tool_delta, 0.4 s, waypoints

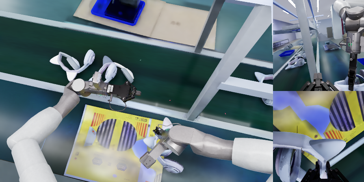R 100 967 224, -15 95 27, -69 -29 66, 14. L 11 823 366, 96 -18 -22, -20 13 -97, 0. Camera 1091, 0 91 42, 100 0 0

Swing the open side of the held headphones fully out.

R437643396434518509486 L500500500500500500500
